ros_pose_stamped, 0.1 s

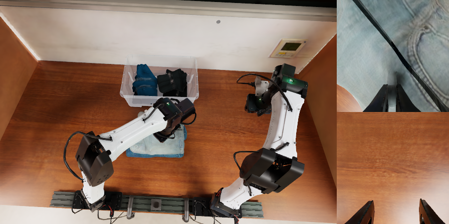R 370 -365 236, 24 1 -97, 2 -100 -1, 41. L 267 -9 160, 11 11 -99, 73 -69 0, 9. Camera -1 -30 893, 45 1 -89, 5 -100 2
right_pose: {position: {x: 0.3696, y: -0.3651, z: 0.2364}, orientation: {x: -0.992, y: -0.008, z: -0.122, w: 0.005}}
right_gripper: {position: 0.0412}
left_pose: {position: {x: 0.2675, y: -0.0088, z: 0.1595}, orientation: {x: -0.916, y: -0.394, z: -0.071, w: 0.030}}
left_gripper: {position: 0.0091}

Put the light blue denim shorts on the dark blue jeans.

right_pose: {position: {x: 0.3697, y: -0.3651, z: 0.2362}, orientation: {x: -0.992, y: -0.008, z: -0.122, w: 0.006}}
right_gripper: {position: 0.0422}
left_pose: {position: {x: 0.2598, y: -0.0052, z: 0.1515}, orientation: {x: -0.913, y: -0.402, z: -0.060, w: 0.032}}
left_gripper: {position: 0.0000}
